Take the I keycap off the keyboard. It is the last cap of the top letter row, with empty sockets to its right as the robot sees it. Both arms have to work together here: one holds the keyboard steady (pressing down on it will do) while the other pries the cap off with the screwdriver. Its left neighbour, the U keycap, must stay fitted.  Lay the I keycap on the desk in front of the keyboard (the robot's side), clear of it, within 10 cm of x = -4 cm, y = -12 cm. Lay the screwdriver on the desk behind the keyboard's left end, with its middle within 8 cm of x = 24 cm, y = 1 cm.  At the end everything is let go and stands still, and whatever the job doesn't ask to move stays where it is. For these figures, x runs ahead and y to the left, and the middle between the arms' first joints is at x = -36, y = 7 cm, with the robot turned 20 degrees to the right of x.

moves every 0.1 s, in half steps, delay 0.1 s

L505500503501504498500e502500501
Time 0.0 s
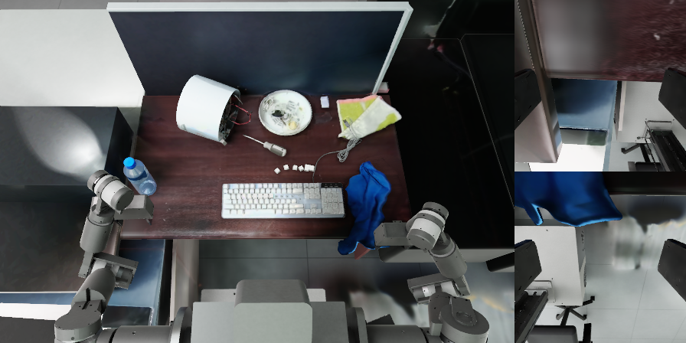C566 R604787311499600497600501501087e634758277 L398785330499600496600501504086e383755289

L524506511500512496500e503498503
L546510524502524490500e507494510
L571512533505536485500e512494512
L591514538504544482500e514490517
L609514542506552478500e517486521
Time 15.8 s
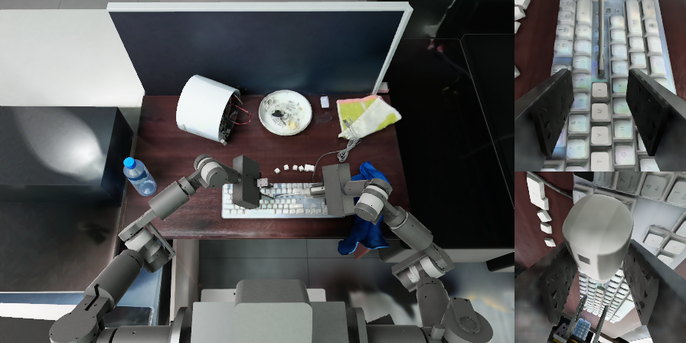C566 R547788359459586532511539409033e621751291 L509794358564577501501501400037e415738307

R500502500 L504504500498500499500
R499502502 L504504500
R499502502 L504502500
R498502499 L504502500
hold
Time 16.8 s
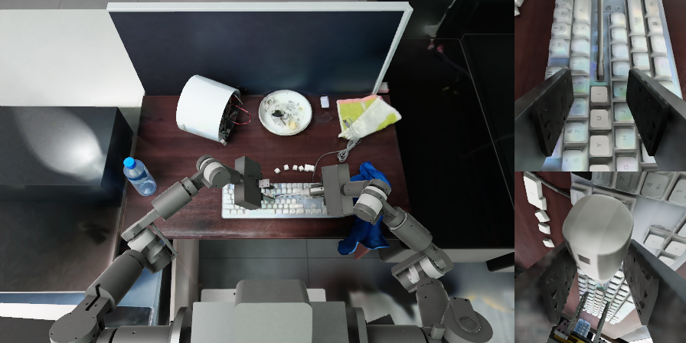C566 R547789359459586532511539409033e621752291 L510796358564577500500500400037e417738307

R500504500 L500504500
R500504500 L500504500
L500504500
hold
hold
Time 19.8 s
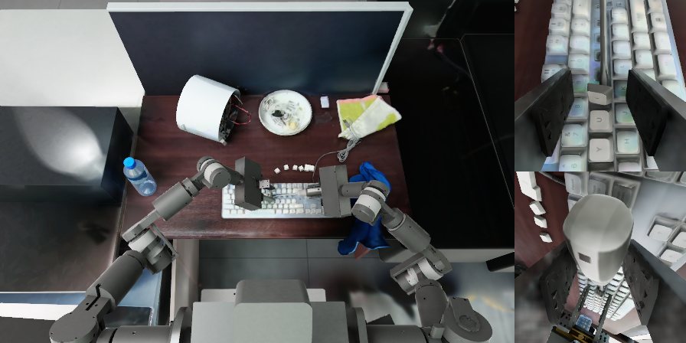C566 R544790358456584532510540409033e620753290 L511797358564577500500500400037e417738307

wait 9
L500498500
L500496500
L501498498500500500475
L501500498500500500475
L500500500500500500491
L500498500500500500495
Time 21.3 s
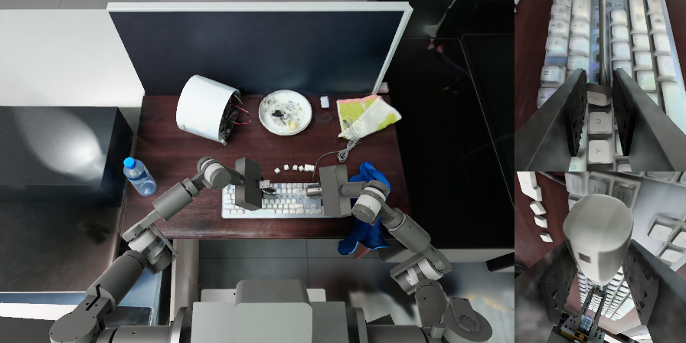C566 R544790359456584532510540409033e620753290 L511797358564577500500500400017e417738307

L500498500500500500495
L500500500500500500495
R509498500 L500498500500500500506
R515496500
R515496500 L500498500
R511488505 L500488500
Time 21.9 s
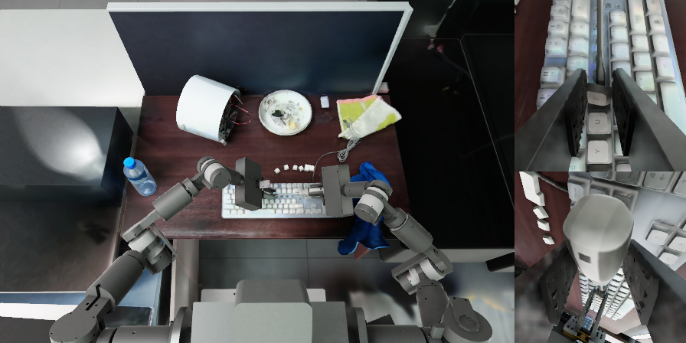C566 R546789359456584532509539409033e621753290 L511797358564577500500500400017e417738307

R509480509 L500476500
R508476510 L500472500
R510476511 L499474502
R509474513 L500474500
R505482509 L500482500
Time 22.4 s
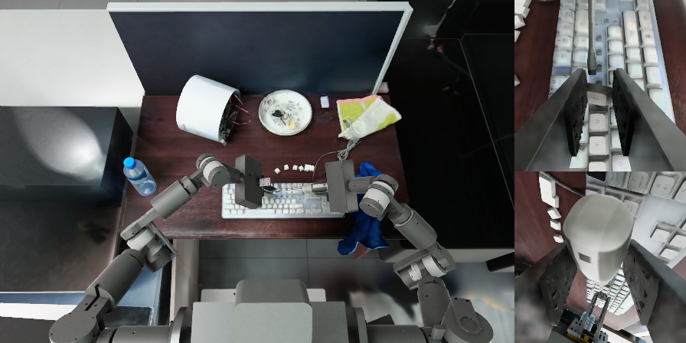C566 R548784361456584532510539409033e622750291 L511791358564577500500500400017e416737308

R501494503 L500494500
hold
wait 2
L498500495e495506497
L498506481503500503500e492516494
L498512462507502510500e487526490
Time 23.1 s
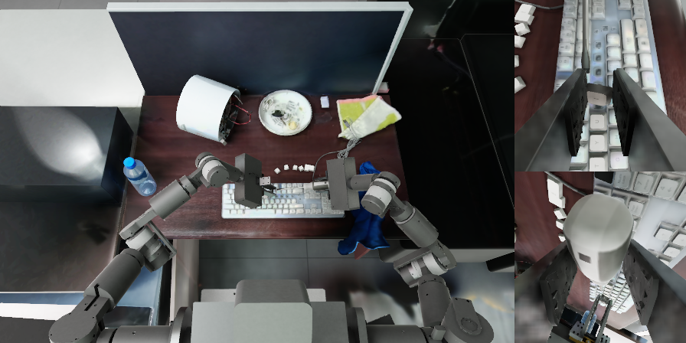C566 R549782361456584532510540409033e622749292 L511789357564577501500501400016e415737308

L497512444508502512500e484532486
L498510433510502511500e482538481
L500504425511502510500e481540478
L500498423508500506500e484538477
L502492428506498501500e483534479
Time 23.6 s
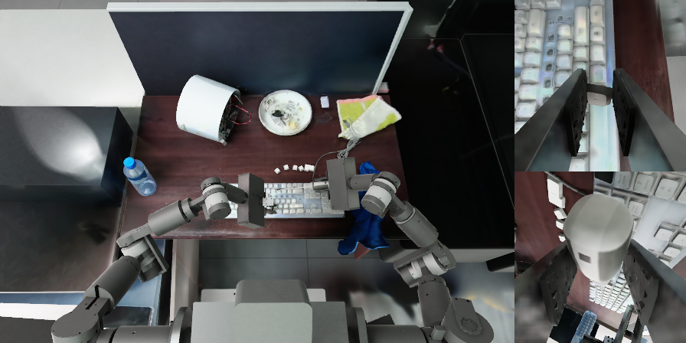C566 R549782361456584532510540409033e622749292 L511791340557582506499508400016e411746303

L503490442e486526483
L499494464503498499500e492516490
L500498487e494508495
hold
hold
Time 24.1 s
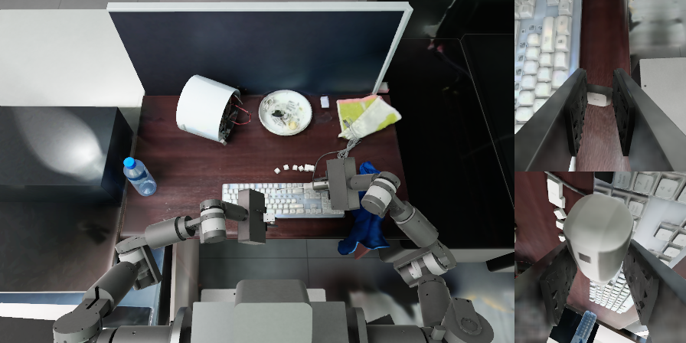C566 R549782361456584532510540409033e622749293 L512789330557581510501511401016e409751300

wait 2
R494500504501500503490e498502499
R474504514499502506490e484502506
R447510528498504510490e465500514
R421516538496506514490e447498519
R402518545495508515490e432494523
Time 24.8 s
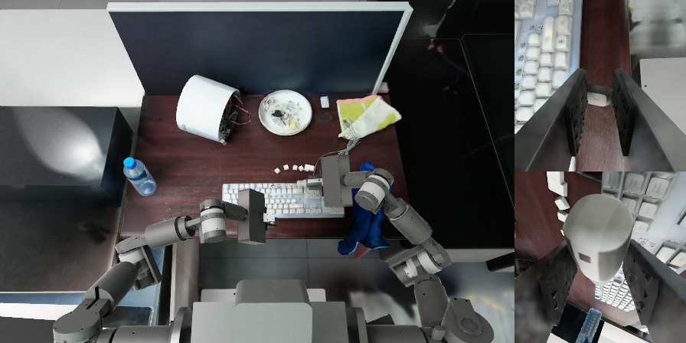C566 R541784366452582532506539408033e617749294 L512789330557581510501511401016e409751300

R390520548497508516490e421492523
R383522547500510515490e414488520
R381522542500510513490e411484516
R386520537502508510490e408480513
R391516531503508508490e409476506
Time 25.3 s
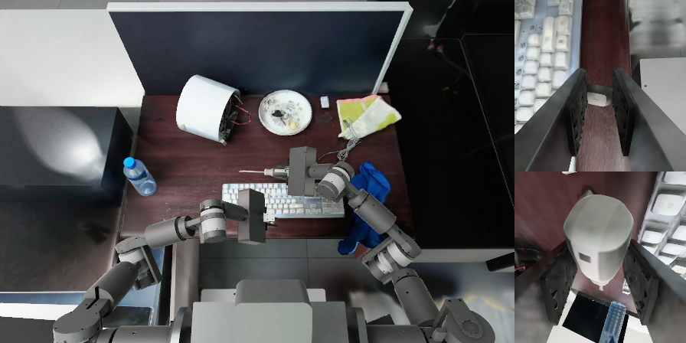C566 R513791378445576535492537407033e597746299 L512789330557581510501511401016e409751300

R402514525504508506490e416476501
R416510519506506507490e425478496
R434506514505504504490e439482494
R452504509504504502490e454484494
R470498504e475490497
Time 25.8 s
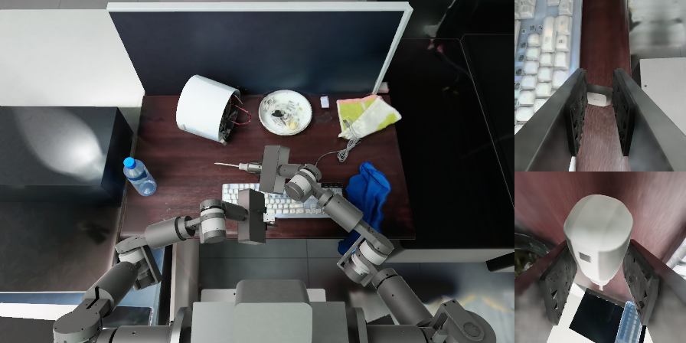C566 R492794384443572541484539409033e578741299 L512789330557581510501511401016e409751300

R488500501e492498498
hold
hold
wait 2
R500506500 L500512500
R502512501 L500524500
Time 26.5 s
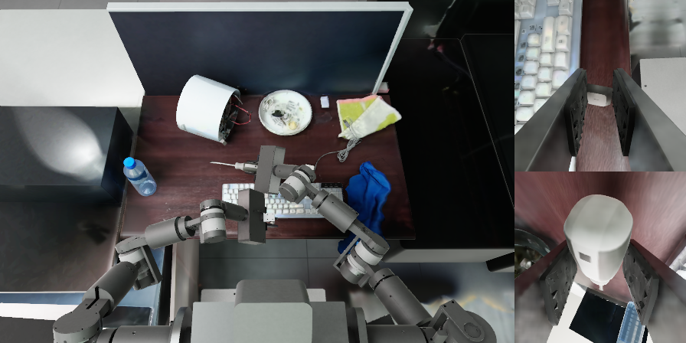C566 R489794384444571542484540410033e574740299 L512790330557582510501511401016e409751300

R500514500 L500528500e514536469
R500510500 L500520500e523540464
R500510500 L502520496
R500514500e507498503 L500524500
R498516499e509496504 L500528500e513526471
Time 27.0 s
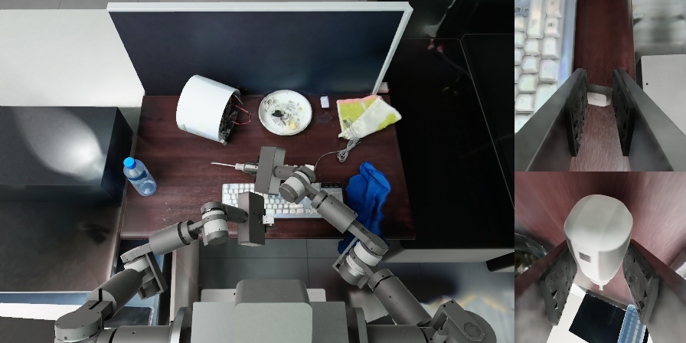C566 R489797384444571542484540410033e574740298 L511796330557582510501511401016e411757294

R502510501 L500520500e519528469
R502510501 L502514496
R500512500 L501514498
R500508500502500501514 L500508500500500500514
R498502499502500501510 L500502500500500500513e506506492
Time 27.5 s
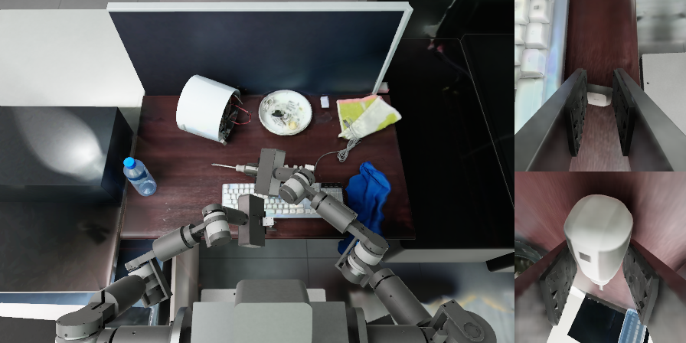C566 R489800385444571542483540410034e574739299 L511801330557582510501511401021e413761290

R498500499500500500505 Le506506492
hold
hold
hold
hold
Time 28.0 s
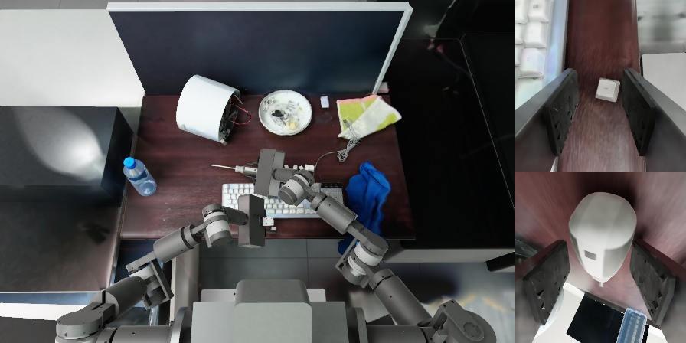C566 R489800384443571542484541410043e574740298 L511801330557582510501511401030e414762289

R503488497 L497488501
R504476495 L494478499
R507478499 L494478499
R507478499e523490513 L493478501500500500512
R507474499e525488514 L490476502500500500512
R509474500 L489476499e505502498
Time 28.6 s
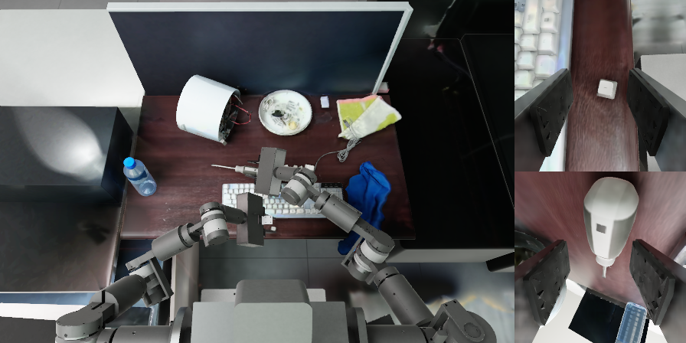C566 R490795384443571542483540410043e579739300 L510796330557582509501511401039e414761290

R508474497 L489476499e505502498
R505484498 L494486499
R506484501500500500522 L493486501500500500519
R507476499500500500522 L489480499500500500519
R508472497500500500507 L487478499500500500505
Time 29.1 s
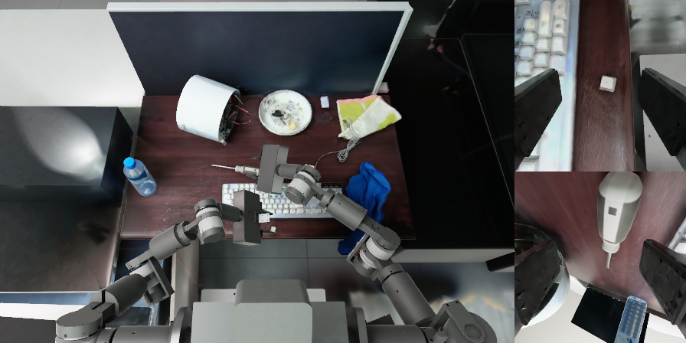C566 R491789383443571542484540410061e582738302 L508790330557582509501511401057e414760291

R508472497 L487478500
R507484499 L493486501
R504496502 L497496501
hold
hold
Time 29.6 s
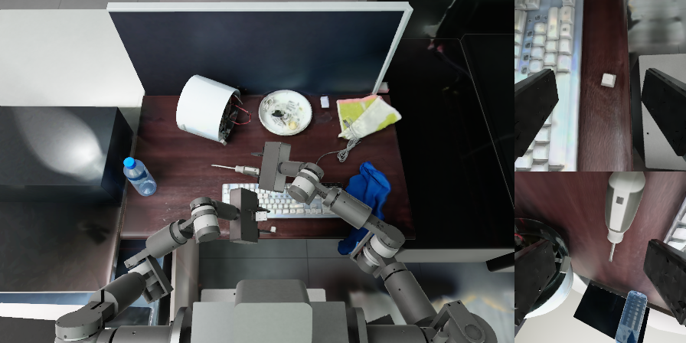C566 R493785382443571542484541410065e585737303 L506787330557582510501511401060e413759292

hold
hold
hold
hold
hold
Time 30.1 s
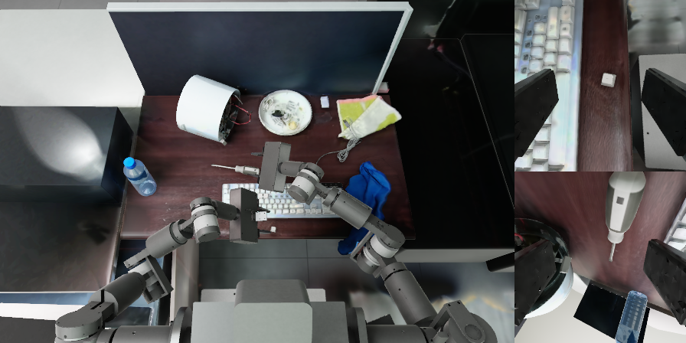C566 R493785383443571542484541410065e585737303 L506787330557582509501511401060e413759292

hold
hold
hold
hold
hold
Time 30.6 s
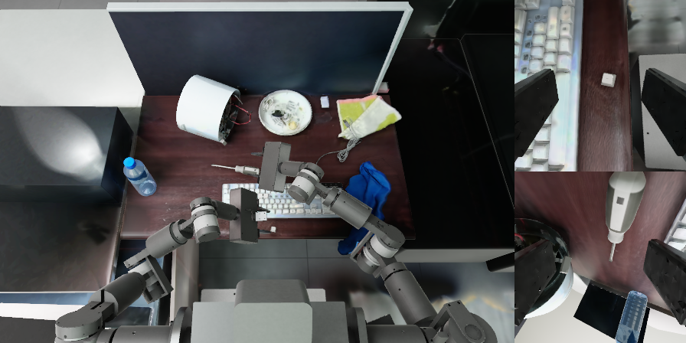C566 R493785383443571542484540410065e585737303 L506787330557582509501511401060e413759292

done
